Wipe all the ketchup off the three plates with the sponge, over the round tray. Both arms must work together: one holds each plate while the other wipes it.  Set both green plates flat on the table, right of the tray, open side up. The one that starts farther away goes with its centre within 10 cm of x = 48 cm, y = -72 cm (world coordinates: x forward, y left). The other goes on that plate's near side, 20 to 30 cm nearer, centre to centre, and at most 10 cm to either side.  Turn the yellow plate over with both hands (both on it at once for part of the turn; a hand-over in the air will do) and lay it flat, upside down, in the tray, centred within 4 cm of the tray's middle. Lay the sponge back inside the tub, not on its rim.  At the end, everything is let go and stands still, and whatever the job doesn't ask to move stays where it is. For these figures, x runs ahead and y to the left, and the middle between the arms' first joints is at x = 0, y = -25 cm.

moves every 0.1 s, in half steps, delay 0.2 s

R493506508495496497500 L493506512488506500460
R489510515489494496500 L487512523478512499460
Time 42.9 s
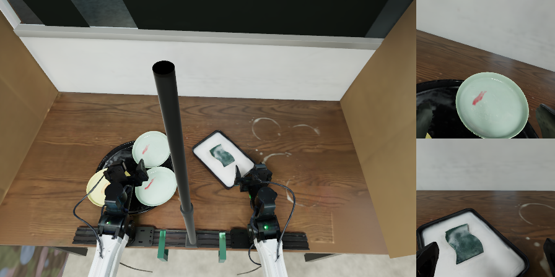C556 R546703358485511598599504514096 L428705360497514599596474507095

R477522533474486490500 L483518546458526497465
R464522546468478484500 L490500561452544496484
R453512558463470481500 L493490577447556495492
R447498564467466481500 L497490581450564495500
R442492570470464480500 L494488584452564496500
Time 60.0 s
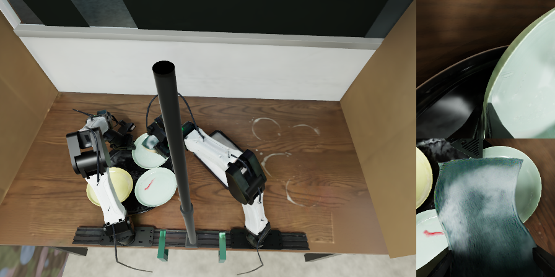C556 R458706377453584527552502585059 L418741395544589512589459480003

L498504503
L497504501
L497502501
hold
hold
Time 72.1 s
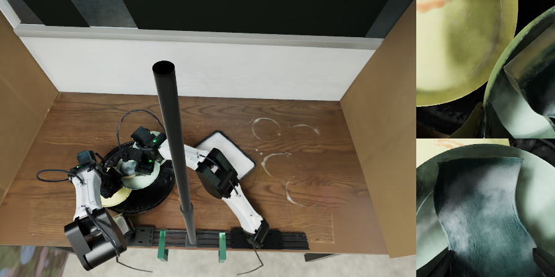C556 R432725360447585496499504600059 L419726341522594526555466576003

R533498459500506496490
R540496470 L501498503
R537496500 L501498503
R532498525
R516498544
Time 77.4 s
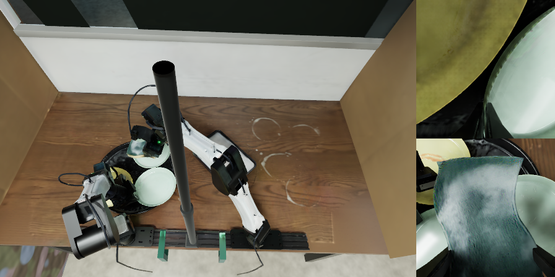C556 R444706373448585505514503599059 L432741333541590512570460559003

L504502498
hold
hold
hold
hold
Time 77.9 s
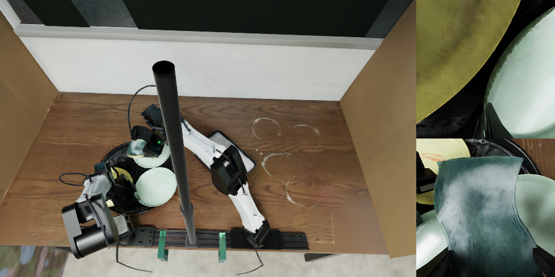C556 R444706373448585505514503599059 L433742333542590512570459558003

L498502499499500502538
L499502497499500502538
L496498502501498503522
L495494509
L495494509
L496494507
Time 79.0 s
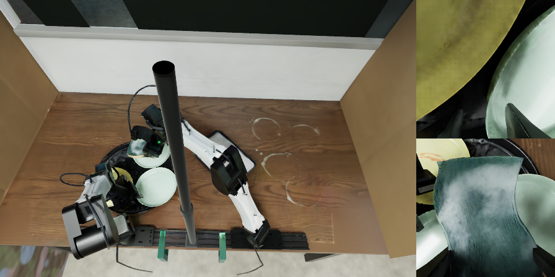C556 R444706373448585505514503599059 L433741332542590510571461559039

L465424512507496504500
L439426502510482515500
L417432492509470524500
L392444475506452533500
L376452464504442541500
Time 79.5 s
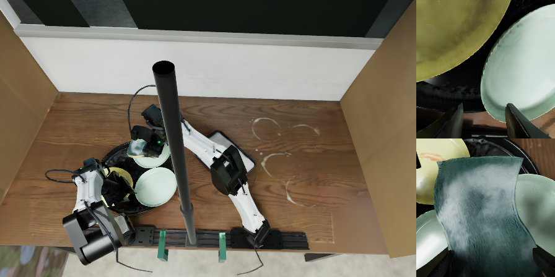C556 R444706373448585505514503599059 L428729331540591512565463566039

L372462457501440542500
L377466453498440540500
L401490464496452532500
L419510477496464528500
L449524492496478516500
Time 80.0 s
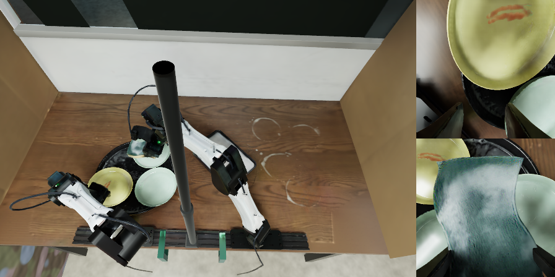C556 R444706373448585505514503599059 L406722323510596525539474588039

L479540493495486504500
L495534493495490497500
L499520493495494497500
L499508495
L499506495
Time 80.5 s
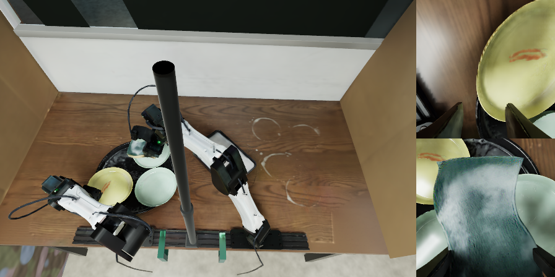C556 R444706373448585505514503599059 L397725323497597525531477592039

L499506495
L499506497
L501506498
L501504498
hold
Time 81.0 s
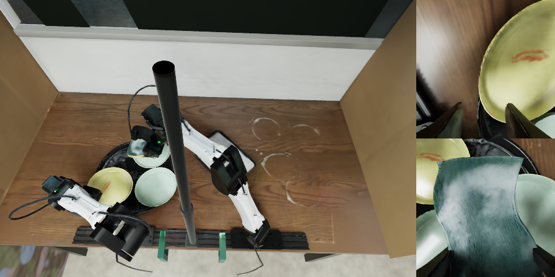C556 R444706373448585505514503599059 L397726322497597524529478593039

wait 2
L497518498
L491534495503500502500
L495548497
L497554501
L501542505
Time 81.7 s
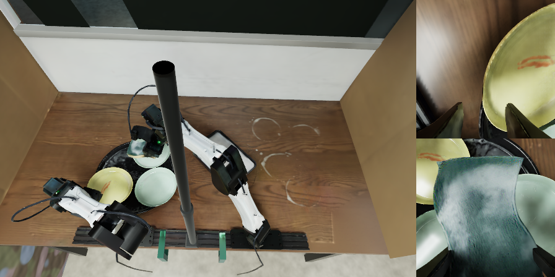C556 R444706373448585505514503599059 L396730322495597524528478593039

L505530507
L503512506
L504504505
L502500504
L502500504
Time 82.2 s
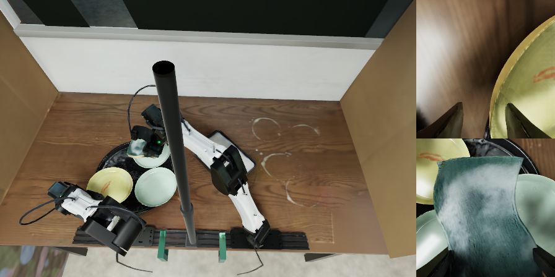C556 R444706373448585505514503599059 L395737322495597524528478593039

L502500504
L502500504
L502498504
hold
L501498503503502499461
L501498503503500499461
L501500503503500499485
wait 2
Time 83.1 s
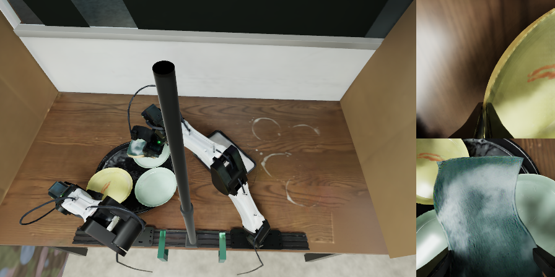C556 R444706373448585505514503599059 L396737323496597526529476593003

hold
L496484500
L494468503
L495438509
L490410517502502504498
R484508484500502500490 L510418547509508505497
R468516471500506500490 L538440570513512498498
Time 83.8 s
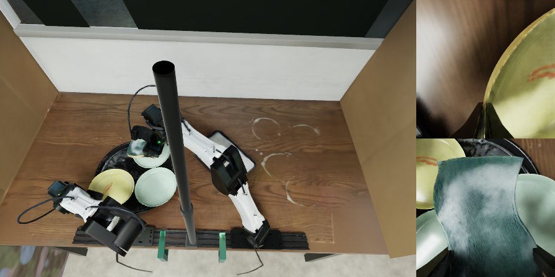C556 R444706373448585505514503599059 L398734322501598522528478594003

R441534446499510497490 L573468583513514489498
R424558420497514494490 L585476590514510483498
R439586426493516492490 L578478586515504481498
R464606445493516489490 L567480577515500481498
R497606477494514487490 L541480553512494484498
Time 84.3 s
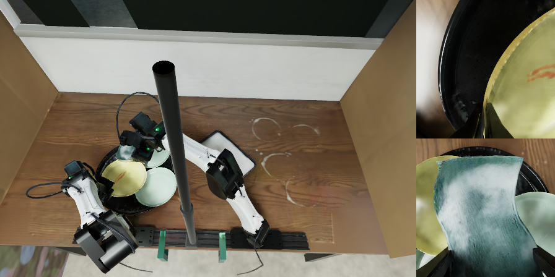C556 R432707365445583509516500599059 L410728334508597524542475587003

R513598498495512488490 L521480535509492489498
R516576500496508491490 L507478525508492493498
R516562496497506494490 L503478523509496496498
R516544496497504494490 L501478523511498497498
R516534496497504494490 L501478523511500497498
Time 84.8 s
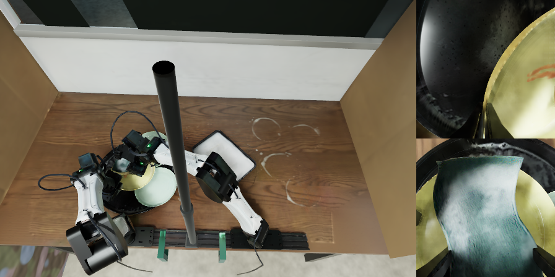C556 R428721360447584510521501598059 L416728339514596525540472587003

R514526496499502495490 L500480521510500499498
R512524495499502495490 L499484513507500499498
R514524496497502494490 L501492507
R514524496499502495490 L501496503
R511520497
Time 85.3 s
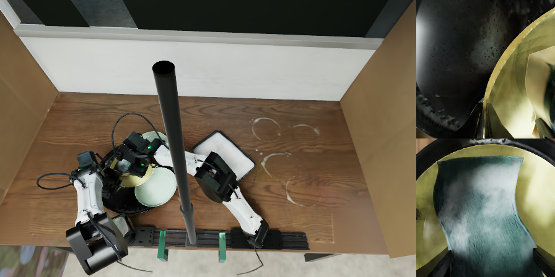C556 R428723360448585511521501598059 L417726342515595529538468586003

R506514497
R505506499
R505506499
R505504499
R504504498
